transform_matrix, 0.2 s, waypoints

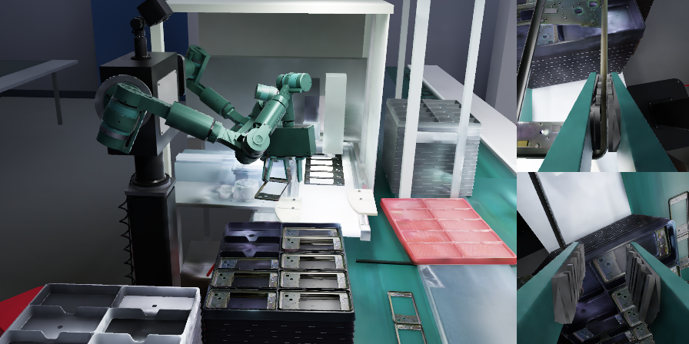R 464 -153 353, 13 -6 -99, 91 -38 15, 30. L 367 -74 320, -10 -62 -77, -98 18 -1, 5. Camera 517 -1775 961, -10 93 -34, 99 10 0
right matrix: 0.387 0.913 0.132 0.464 0.922 -0.382 -0.063 -0.153 -0.007 0.147 -0.989 0.353; gripper: 0.030
left matrix: -0.145 -0.984 -0.105 0.367 -0.760 0.179 -0.625 -0.074 0.633 -0.011 -0.774 0.320; gripper: 0.005

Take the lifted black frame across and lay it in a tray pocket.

right matrix: 0.272 0.959 0.081 0.449 0.962 -0.270 -0.026 -0.141 -0.003 0.085 -0.996 0.353
left matrix: -0.147 -0.983 -0.110 0.364 -0.755 0.183 -0.630 -0.075 0.639 -0.009 -0.769 0.320; gripper: 0.000
